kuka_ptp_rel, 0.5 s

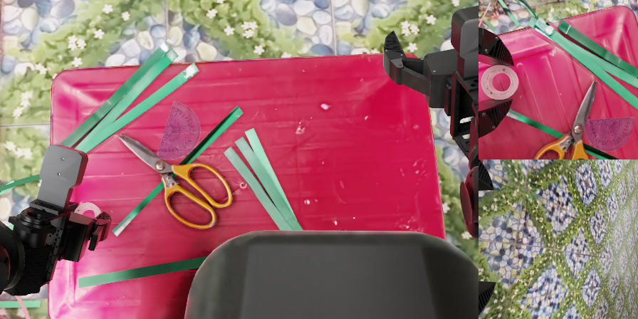R joints 10 -9 1 -125 -3 54 8, 483 -227 224, 82 12 -56, 17 -99 4, 94. L joints 3 62 -40 -114 69 40 29, 273 265 49, 32 -13 -94, -35 -94 1, 40. Camera 95 42 1142, 23 -1 -97, -5 -100 0

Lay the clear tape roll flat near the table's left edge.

L: PTP_REL {A1 0.30, A2 -0.98, A3 -0.64, A4 3.56, A5 -3.17, A6 -1.62, A7 -3.29}
L: GRIP(28.4)
